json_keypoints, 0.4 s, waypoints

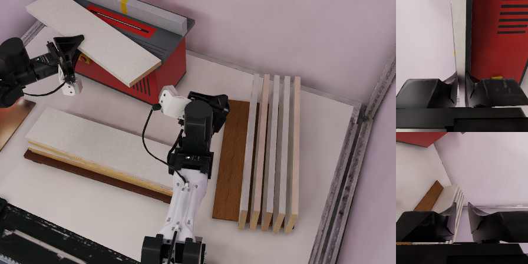R 351 -273 241, 95 20 -22, 28 -33 90, 26. L 429 139 241, 75 -66 -3, -3 2 -100, 15. Camera -309 -439 1073, 55 18 -82, 31 -95 0
{"right": {"points": [236.0, -296.9, 267.6, 344.2, -265.6, 220.4, 356.9, -280.4, 261.5]}, "left": {"points": [339.1, 217.7, 245.3, 428.9, 139.1, 223.4, 430.1, 138.6, 258.8]}}

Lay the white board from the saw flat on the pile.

{"right": {"points": [239.2, -301.6, 272.0, 344.7, -270.7, 219.1, 359.5, -287.3, 257.8]}, "left": {"points": [336.5, 218.8, 269.9, 427.4, 140.1, 262.4, 426.7, 140.0, 282.4]}}
